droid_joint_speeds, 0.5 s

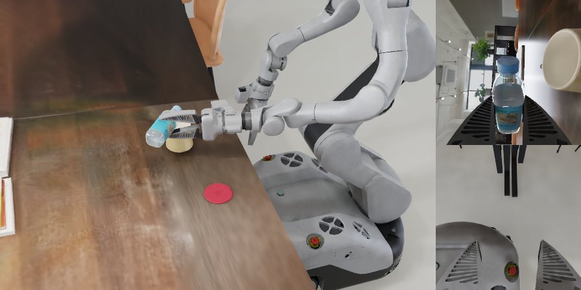R joints -81 1 0 -102 -1 -54 0, 255 -232 -217, 29 -1 -96, -1 -100 1, 119. L joints 46 34 49 -94 50 28 21, 641 93 146, 97 -24 -3, -4 -3 -100, 58. Base. Camera 963 1702 1408, -23 -74 -63, -96 29 0

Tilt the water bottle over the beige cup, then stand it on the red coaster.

[0.00, 0.00, 0.00, 0.00, 0.00, 0.00, 0.00, 0.01, 0.00, 0.00, 0.00, 0.00, 0.01, -0.01, 0.00, 0.57, 0.000, 0.000, 0.000]
